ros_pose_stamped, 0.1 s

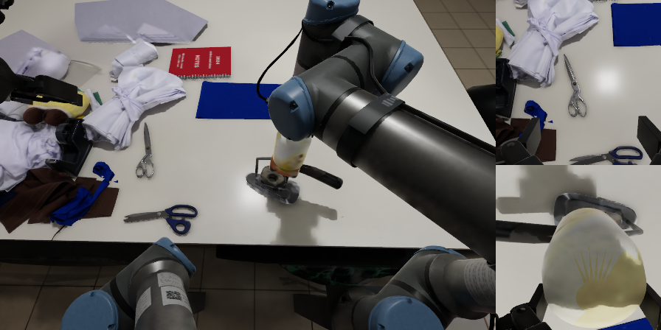R 444 -124 264, -3 1 -100, 31 95 0, 82. L 375 362 444, 51 2 -86, -1 -100 -3, 87. Camera 68 -7 765, 47 2 -88, 2 -100 -1
right_pose: {position: {x: 0.4438, y: -0.1239, z: 0.2636}, orientation: {x: -0.159, y: -0.987, z: -0.003, w: 0.016}}
right_gripper: {position: 0.0819}
left_pose: {position: {x: 0.3746, y: 0.3617, z: 0.4436}, orientation: {x: -0.965, y: 0.008, z: -0.262, w: 0.011}}
left_gripper: {position: 0.0872}

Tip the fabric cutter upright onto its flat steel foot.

right_pose: {position: {x: 0.4394, y: -0.1231, z: 0.2613}, orientation: {x: -0.160, y: -0.987, z: -0.001, w: 0.016}}
right_gripper: {position: 0.0434}
